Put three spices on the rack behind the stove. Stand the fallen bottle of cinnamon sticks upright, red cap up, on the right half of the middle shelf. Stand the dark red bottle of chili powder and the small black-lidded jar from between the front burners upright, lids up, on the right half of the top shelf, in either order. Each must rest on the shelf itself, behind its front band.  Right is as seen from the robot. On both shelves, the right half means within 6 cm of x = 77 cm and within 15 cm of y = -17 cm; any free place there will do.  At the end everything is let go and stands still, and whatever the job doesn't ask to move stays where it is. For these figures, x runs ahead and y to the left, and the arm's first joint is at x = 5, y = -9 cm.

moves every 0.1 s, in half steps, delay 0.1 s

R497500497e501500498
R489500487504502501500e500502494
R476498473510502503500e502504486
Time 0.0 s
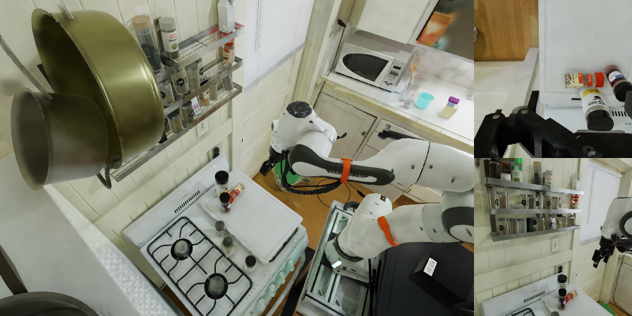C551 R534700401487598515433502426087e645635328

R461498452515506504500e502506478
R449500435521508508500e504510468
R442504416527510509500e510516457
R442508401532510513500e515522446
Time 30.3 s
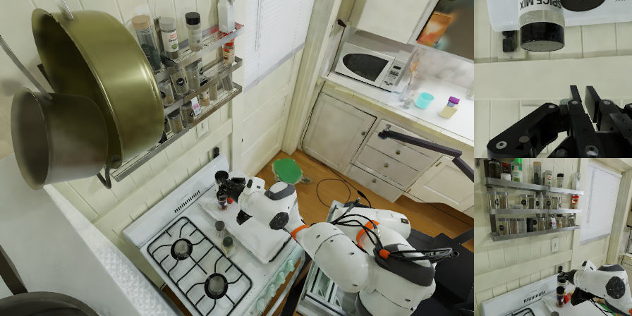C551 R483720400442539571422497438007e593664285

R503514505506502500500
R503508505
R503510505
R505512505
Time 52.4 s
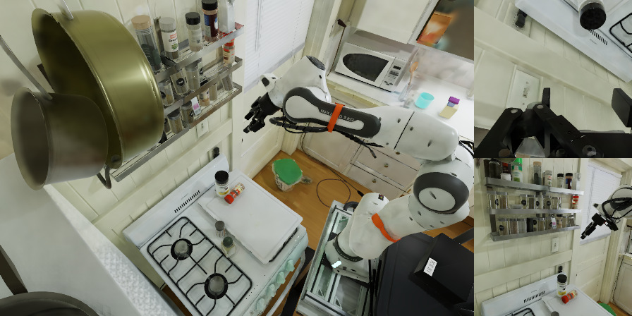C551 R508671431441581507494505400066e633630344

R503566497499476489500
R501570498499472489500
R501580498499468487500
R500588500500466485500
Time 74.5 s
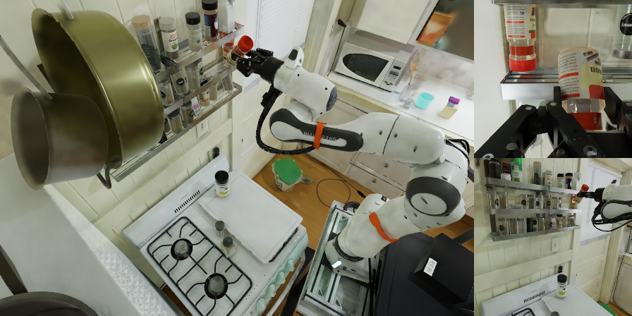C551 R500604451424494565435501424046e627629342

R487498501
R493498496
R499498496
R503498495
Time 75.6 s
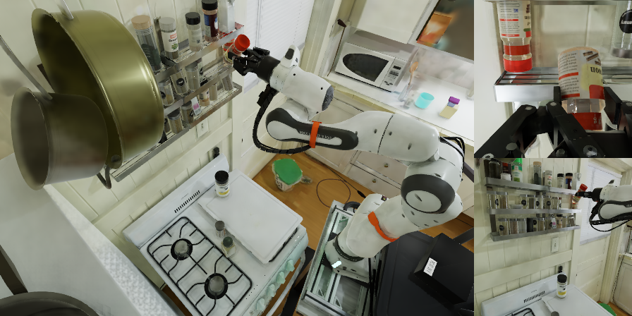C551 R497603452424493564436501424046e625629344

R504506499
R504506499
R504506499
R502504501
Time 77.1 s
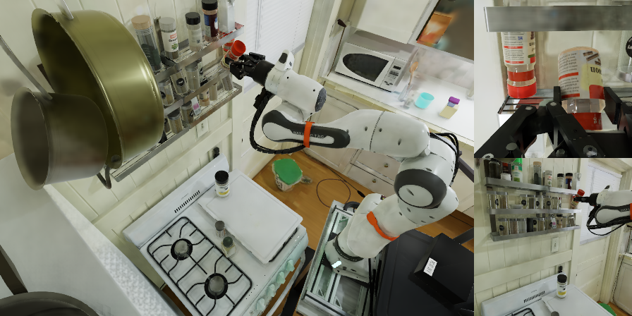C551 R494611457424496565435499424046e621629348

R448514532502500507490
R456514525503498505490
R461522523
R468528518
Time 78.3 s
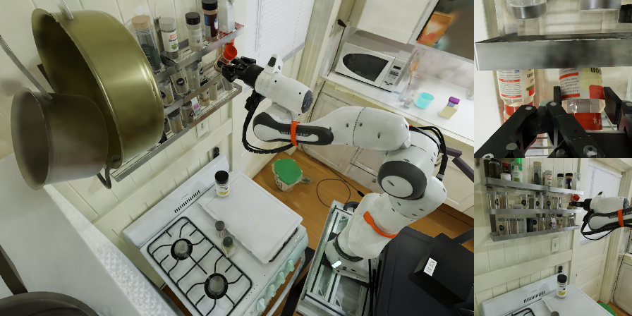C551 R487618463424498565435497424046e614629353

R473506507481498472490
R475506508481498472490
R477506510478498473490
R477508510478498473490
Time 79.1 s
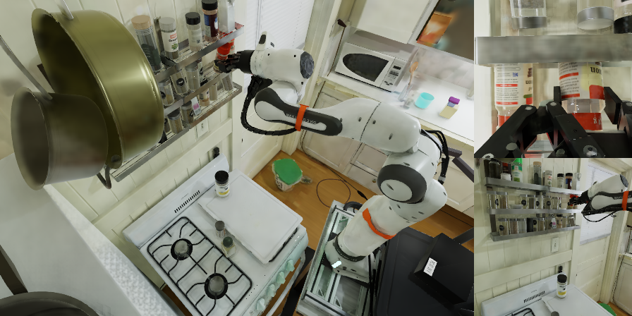C551 R485618465428531562435499424046e613629351

R464508519478500475490
R464508519477498477490
R461508521477498477490
R464508517483498485490
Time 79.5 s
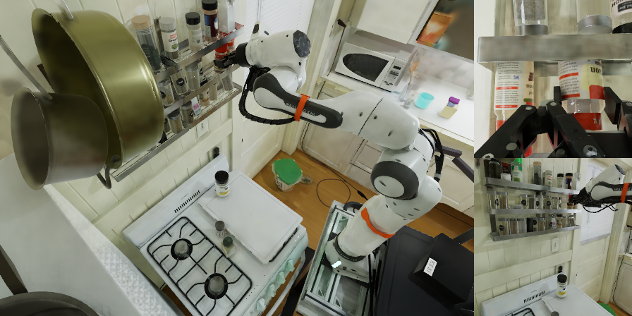C551 R484619466433547558434499425046e610630354

R465506515488498491490
R468504512495498497490
R471504507
R474504503
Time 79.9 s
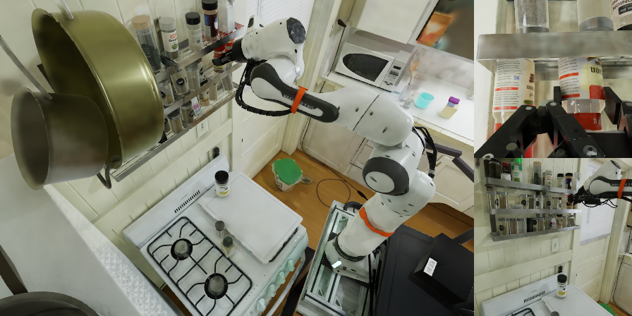C551 R483619467436553556434499425046e606630358

R475504501
R477504502
R483504502
R489504501
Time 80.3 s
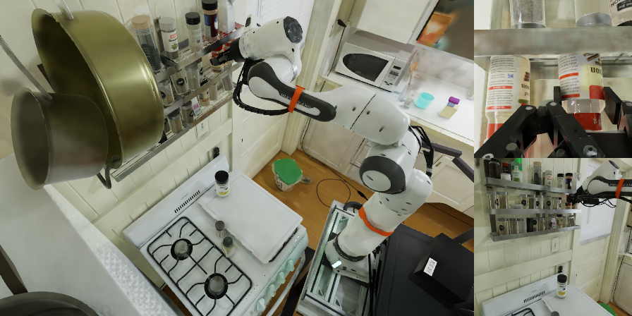C551 R481619468436553555434499425046e605631359

R496504499
R501504498
R502504499
R503504497
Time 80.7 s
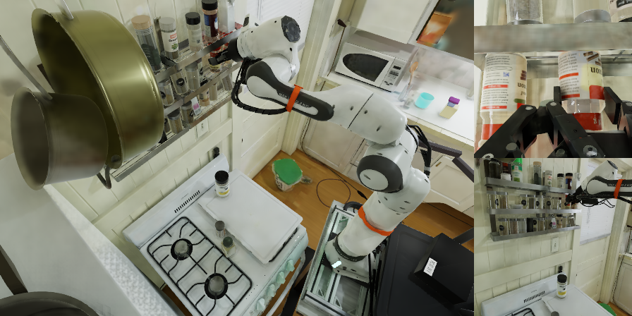C551 R479619468436553555434499424046e604631360

R503504497
R503504497
R503504497
R503504497
R503504497
R503504497
R503504497
R503504497
R503504497
R503504497
R503504497
R503504497
R502504499498500499516
R502504499498500499517
R501504498498500499516
R500496500502500501510
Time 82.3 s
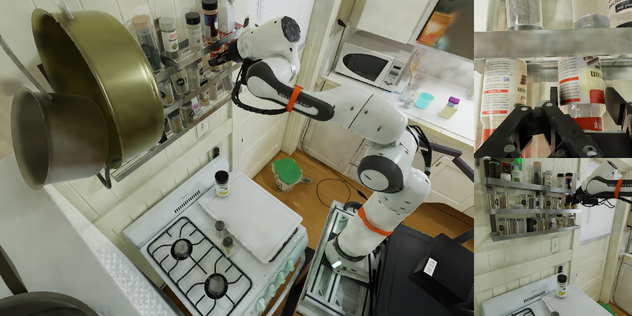C551 R480621468436555554434498425056e604631360

R500484500
R500480500
R499482502
R497488503
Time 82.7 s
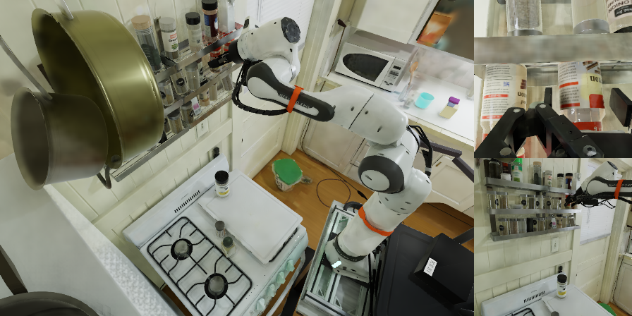C551 R480621467436555554434498425062e604631360

R495492505
R494496507
R494496507
R494496507
R518496486
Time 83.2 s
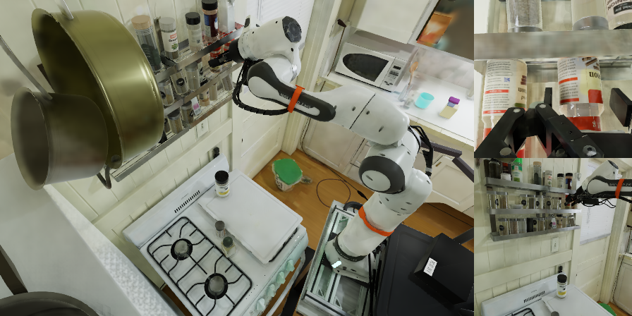C551 R480620467436554554434498425062e605631359

R540498467
R545500464
R564502447
R577504436
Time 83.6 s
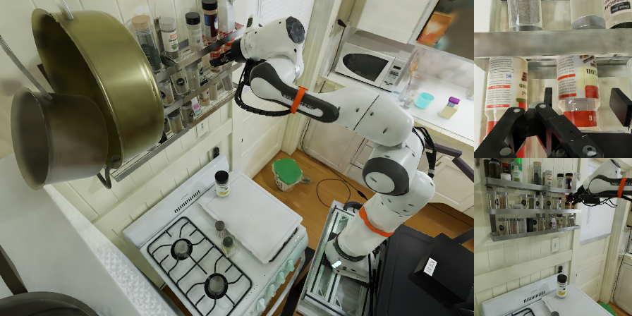C551 R483619465436553555434499425062e607630357

R580506435
R584478425500500500506
R586450418501500502506
R584420411501498502512
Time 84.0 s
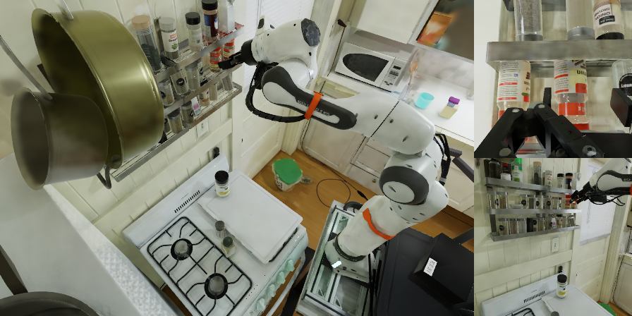C551 R491615456435552556434500425066e615629349

R579406405501498502507
R574396404499498502513
R566392408499498502507
R554402421499498502511
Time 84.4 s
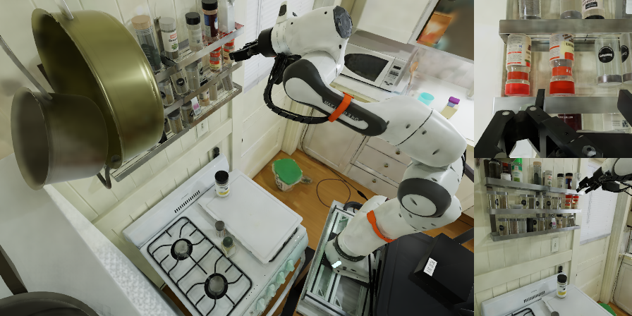C551 R502599444434548557435501424078e623629341

R542416435500498500507
R525452461
R511480482
R503500497495502497500
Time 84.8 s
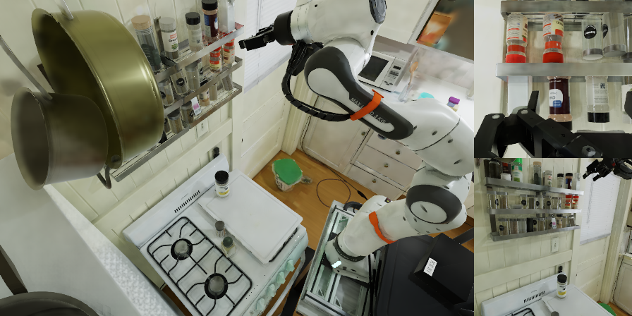C551 R508585434432545558436501423087e626629337

R499508502495502497500
R499508502495502497500
R499506502
hold
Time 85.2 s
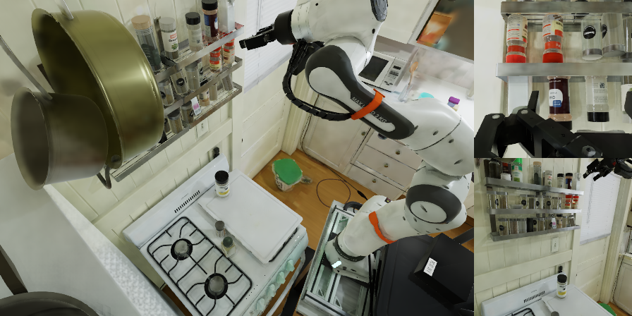C551 R509585434432546557436501424087e626629337

hold
hold
hold
hold
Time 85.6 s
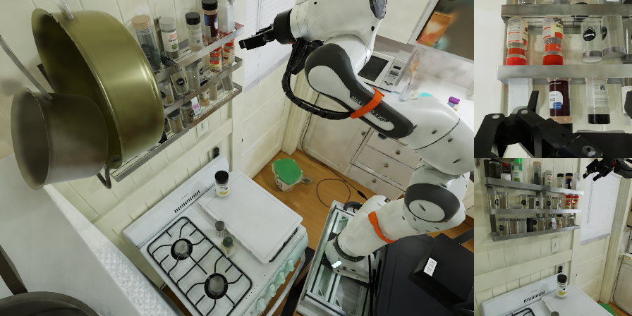C551 R508586434433548557435500424087e626629338

hold
hold
hold
hold
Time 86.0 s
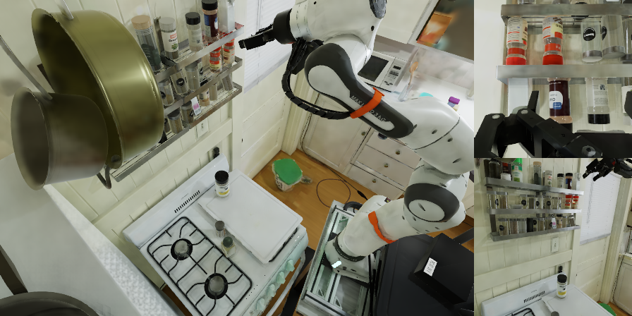C551 R508585434433548557435500424087e626629338

hold
hold
hold
hold
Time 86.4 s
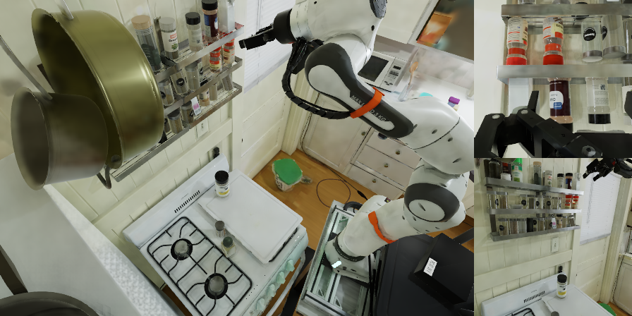C551 R508585434433548557435500424087e626629338

hold
hold
hold
hold
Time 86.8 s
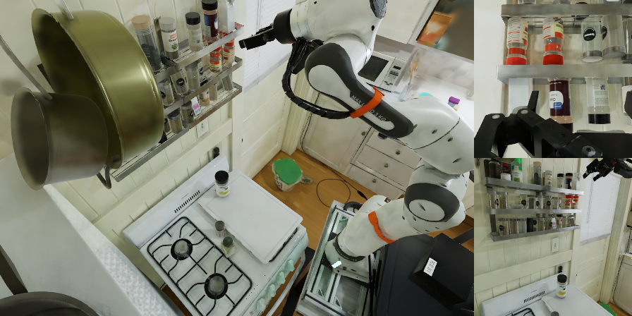C551 R508585434433548557435500424087e626629338

done
